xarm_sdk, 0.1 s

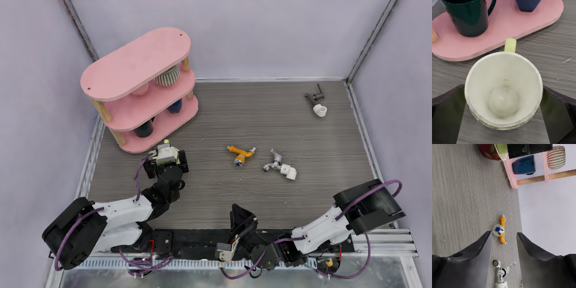R 65 -4 133, 69 70 -17, 34 -11 94, 32. L 273 234 110, 95 24 -20, 24 -97 -1, 86. Camera -198 32 991, 52 2 -86, 0 -100 -2
right.set_servo_cartesian([65.4, -3.6, 133.2, 100.3, -18.1, 132.3])
right.set_gripper_position(309)
left.set_servo_cartesian([273.4, 234.4, 110.0, -175.7, -78.6, 9.8])
left.set_gripper_position(846)

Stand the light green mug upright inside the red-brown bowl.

right.set_servo_cartesian([65.5, -3.7, 133.3, 100.3, -18.1, 132.3])
right.set_gripper_position(313)
left.set_servo_cartesian([260.5, 231.5, 110.9, -173.3, -78.2, 7.1])
left.set_gripper_position(850)
